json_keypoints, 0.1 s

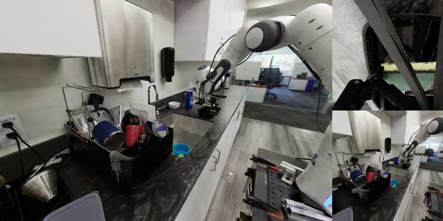R 573 -493 108, -4 -47 -88, 99 -11 1, 75. Camera 247 570 441, 54 -77 -34, -82 -58 0
{"arm": {"points": [578.1, -436.8, 213.5, 526.2, -488.2, 107.1, 620.6, -498.2, 108.3]}}

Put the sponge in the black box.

{"arm": {"points": [583.6, -433.1, 205.7, 549.3, -486.3, 100.1, 604.0, -492.9, 100.1]}}
